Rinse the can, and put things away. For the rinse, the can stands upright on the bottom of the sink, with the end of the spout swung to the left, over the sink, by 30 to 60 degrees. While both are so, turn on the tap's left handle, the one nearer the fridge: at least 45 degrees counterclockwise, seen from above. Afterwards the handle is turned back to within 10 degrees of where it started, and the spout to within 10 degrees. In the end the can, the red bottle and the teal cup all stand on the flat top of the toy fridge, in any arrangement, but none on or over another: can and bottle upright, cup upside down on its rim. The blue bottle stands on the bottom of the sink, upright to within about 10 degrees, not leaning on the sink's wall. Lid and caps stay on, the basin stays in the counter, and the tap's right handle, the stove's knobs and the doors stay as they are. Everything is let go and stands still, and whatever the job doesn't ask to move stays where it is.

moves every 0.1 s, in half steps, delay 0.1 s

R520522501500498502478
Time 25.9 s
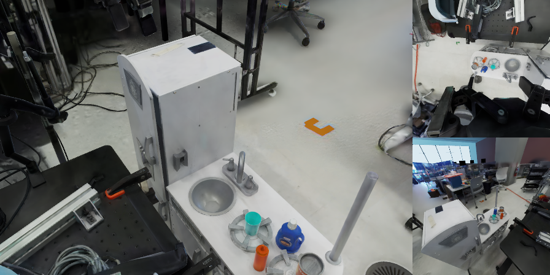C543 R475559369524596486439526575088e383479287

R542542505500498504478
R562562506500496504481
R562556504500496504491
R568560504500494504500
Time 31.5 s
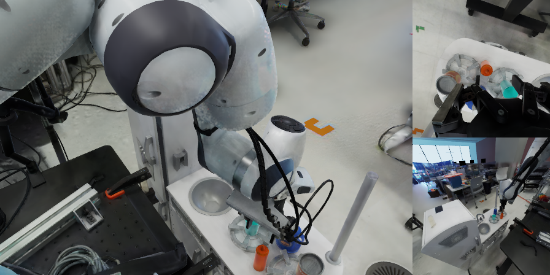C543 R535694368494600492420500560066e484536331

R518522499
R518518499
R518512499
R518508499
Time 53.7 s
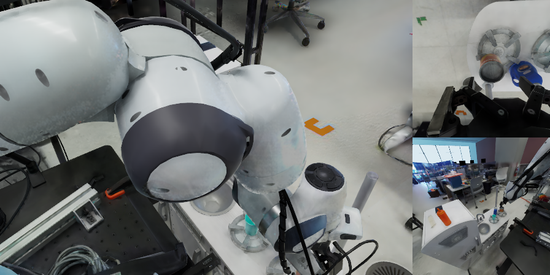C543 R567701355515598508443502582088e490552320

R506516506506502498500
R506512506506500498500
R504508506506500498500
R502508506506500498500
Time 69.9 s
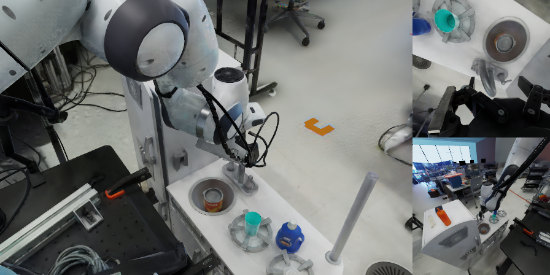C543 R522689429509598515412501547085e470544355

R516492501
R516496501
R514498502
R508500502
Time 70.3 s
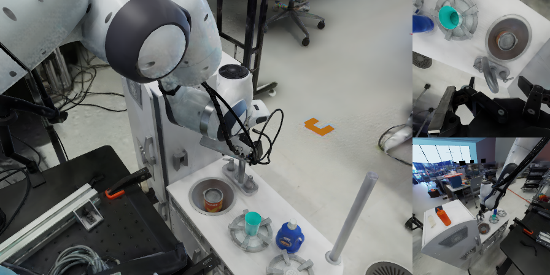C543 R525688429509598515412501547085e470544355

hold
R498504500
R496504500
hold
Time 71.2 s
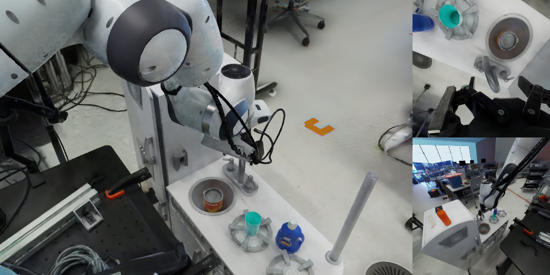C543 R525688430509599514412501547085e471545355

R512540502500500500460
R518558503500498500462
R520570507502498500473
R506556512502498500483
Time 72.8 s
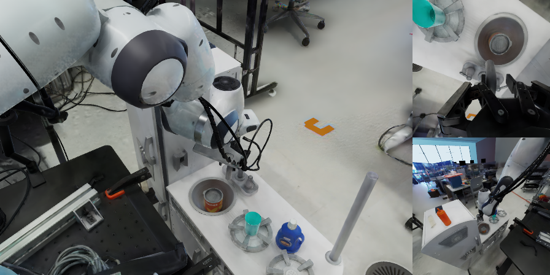C543 R518700434506599514411499545045e469555358

R477454465500502494500
R477432463500500494500
R475418463500496494500
R477426473500482492500
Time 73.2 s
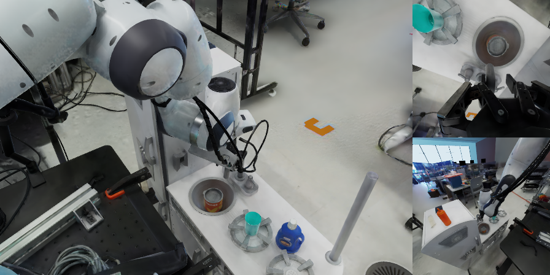C543 R515698433506599516411499545045e469551358

R477440481502470490500
R480456489504460488500
R480468497506454488500
R480474503506450490500
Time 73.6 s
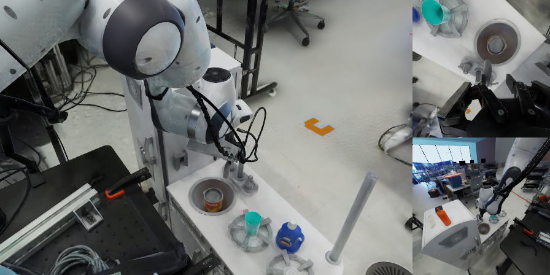C543 R513691433508598517405503531045e468544357

R480476507508448490500
R482476511508452492500
R482476511508456492500
R484480509508462494500
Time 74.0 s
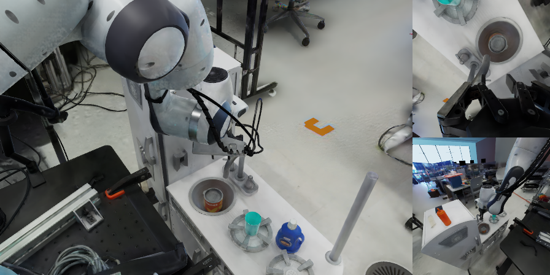C543 R512689435508598521400507505045e470543355

R482482509508464494500
R482484511508462494500
R482486509508466494500
R484490505508476496500
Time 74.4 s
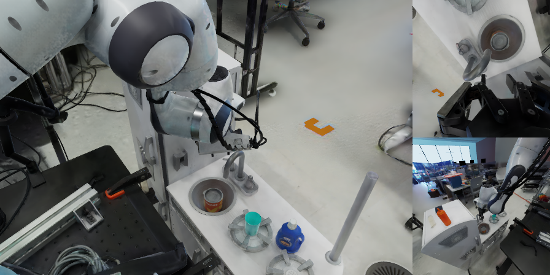C543 R511688437507597523401510490045e472543353

R486494500506486498500
R486496498506492498500
R486496498506494500500
R486496498506496500500
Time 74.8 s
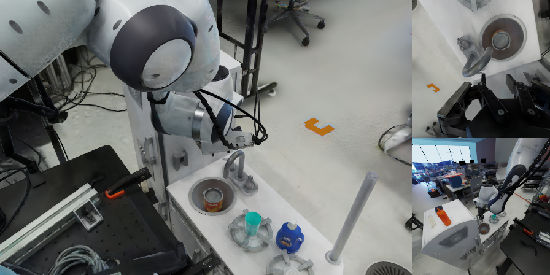C543 R511687437507597524402511483045e473543352

R486496498506496500500
R488496496
R492496496
R498496496
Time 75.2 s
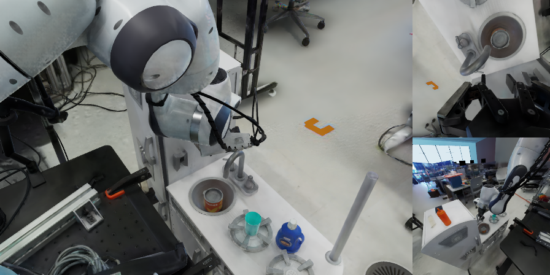C543 R509687438506596527402511482045e473543352

R502494498
R502494498
R502494500
R500494500
R500496498
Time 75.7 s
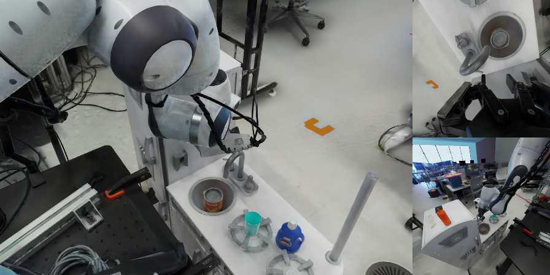C543 R509687438506596527402512481045e473543352

hold
hold
hold
hold
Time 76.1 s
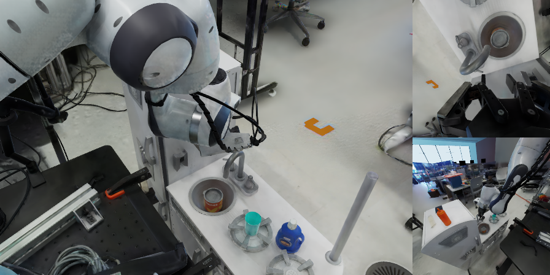C543 R509687437506596527402512481045e473542352

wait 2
R502504502e498502504
R504510508500494498500e496512508
R509520518500486494500e494528512
R511536532502478492500e491548520
R516552546504472488500e485570527
R520570557506466486500e479594533
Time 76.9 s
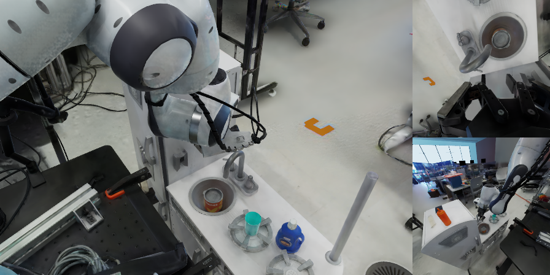C543 R509687438506596527405514473045e473544352

R520584565505460482500e473614537
R522592567507456478500e469626537
R522596567507454476500e463634533
R522596565507454474500e459636529
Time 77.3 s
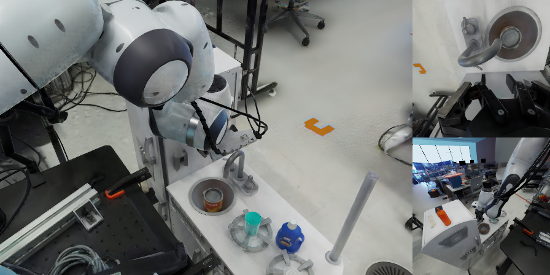C543 R509695444507595529414520454045e471553356

R522592559509454472500e455636526
R520586555509456472500e453630520
R518578547509460474500e452622514
R515568542507466476500e454610510
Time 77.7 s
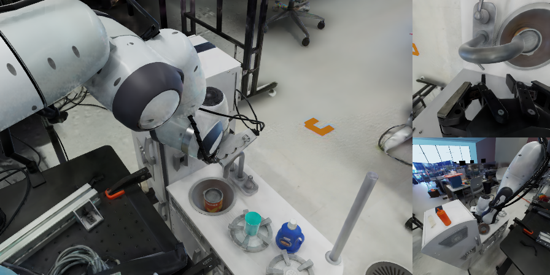C543 R509705450509594533430529435045e467566359

R515556534507474480500e458594505
R515542528505484484500e466576503
R515530522506492488500e472558503
R515522516506498492500
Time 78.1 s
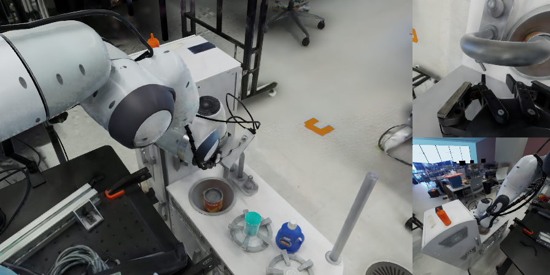C543 R510711453510593535442534426045e463575359

R512518512506500494500
R510516510504502494500
R508516510504502494500
R506512510504502496500
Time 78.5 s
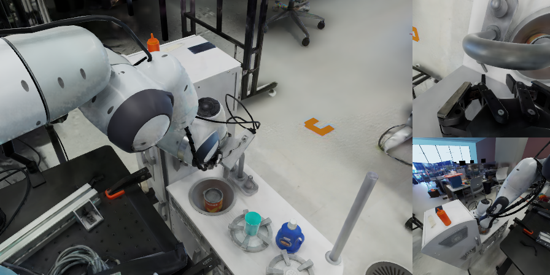C543 R510713453512593536444536426045e462578359

R506506510
R508500508
R510496504
R506496502
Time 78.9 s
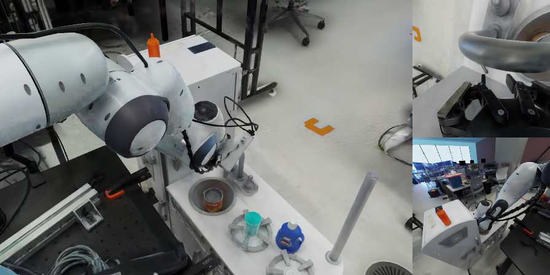C543 R511714454513592537444538426045e460580360

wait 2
R496500496
R496500496
R496500496
R496500496
R496500496
R496500496
R496500496
R498500496
hold
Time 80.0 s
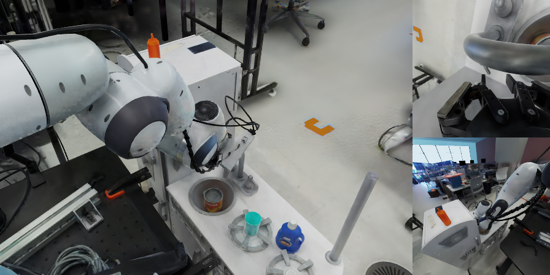C543 R511714455514592537444538427045e460581360

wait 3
R498502506
R498506512
R497510518
R499508520
R501512520
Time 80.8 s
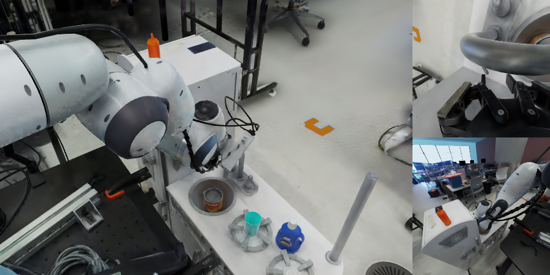C543 R511715455513592536444537426045e460581360

R501518518
R501524516
R501528516
R503524516
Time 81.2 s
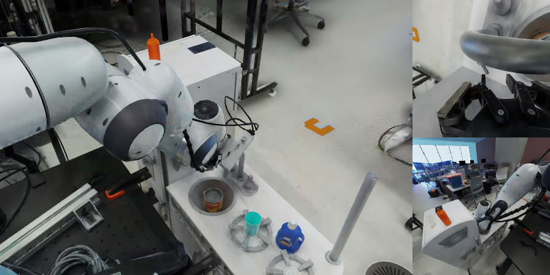C543 R510716455512593536444536426045e459583360

R503516516
R505510516
R504508514
R502506514
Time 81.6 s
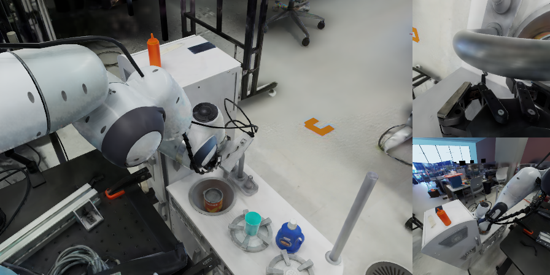C543 R510718455513592536443536426045e458585359

R502506514
R502504514
R506500512
R510496510
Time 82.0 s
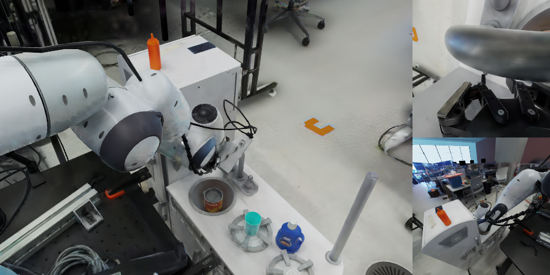C543 R510719456512592536443537426045e457588359

R508494506
hold
R496506496
R496506494
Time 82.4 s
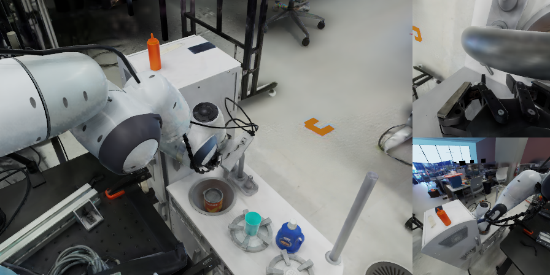C543 R511718458514592537444538427045e457589359

R496504496
R496504496
hold
hold
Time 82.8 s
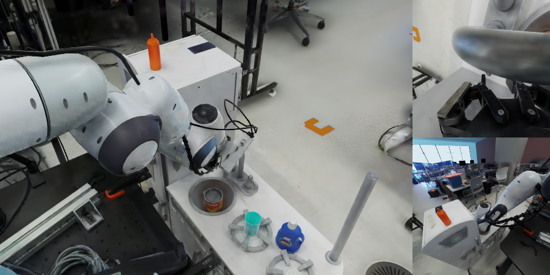C543 R511719457513592537443538427045e456589358

R502494504
R504490506
R504490506
R504490506
R504492504
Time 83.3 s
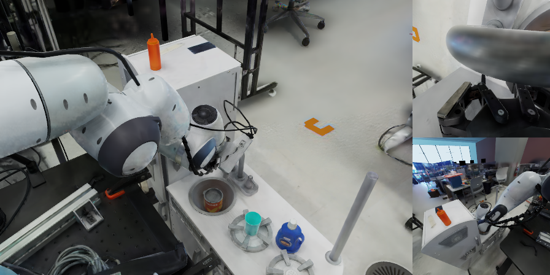C543 R510719457513592537443537427045e456589358

R502492502
R502494500
hold
hold
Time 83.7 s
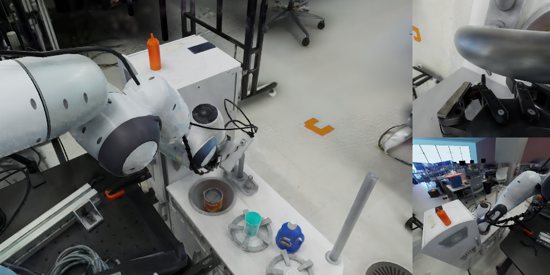C543 R511718457513592537444538427045e456589358

hold
R498504492
R496508488
R495510484
R497512482
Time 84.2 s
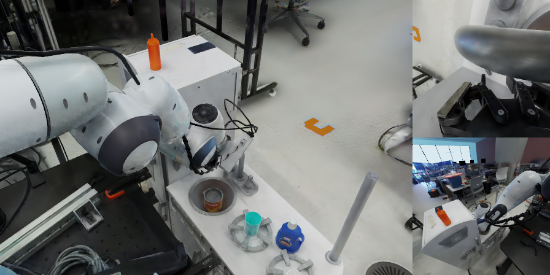C543 R511719457513592537444538427045e456589358

R501510480
R505508480
R507506478
R507504478
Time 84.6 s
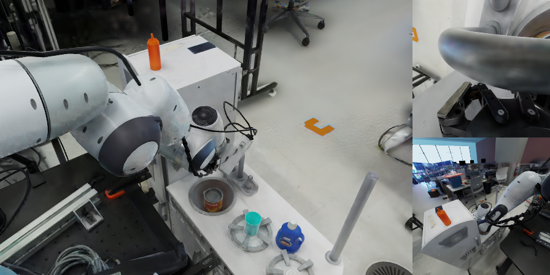C543 R510720455512592536443537426045e457589358

R507502478
R507498478
R505496480
R505494480
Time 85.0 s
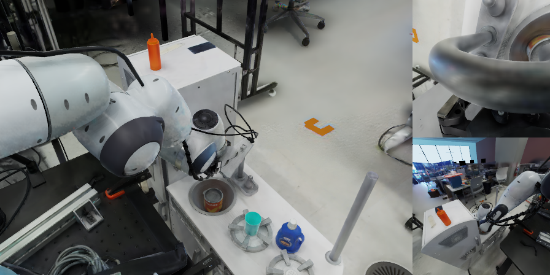C543 R511721453513592537443537426045e458588358

R505494480
R505494480
R503494484
R504494488
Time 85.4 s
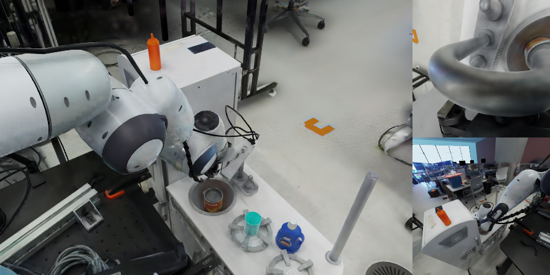C543 R511721451512592537443537427045e459587357

R502496490
R502496492
R500484494
R496472496
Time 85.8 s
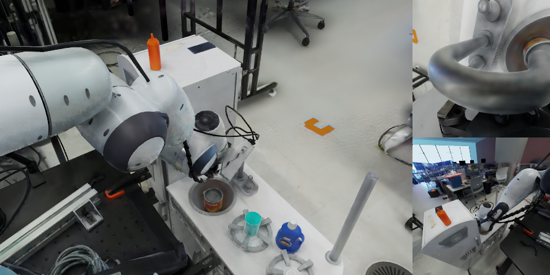C543 R511720451512592537443537427045e460585358

R492462498
R490456498
R492462492498492492500
R491470484496486486500
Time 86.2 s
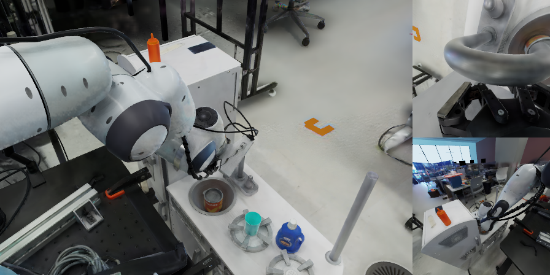C543 R510716452513592538444538426045e461580359

R493478478493480480500e489454526
R491484476493476478500
R491484478493476478500
R493484480493476478500
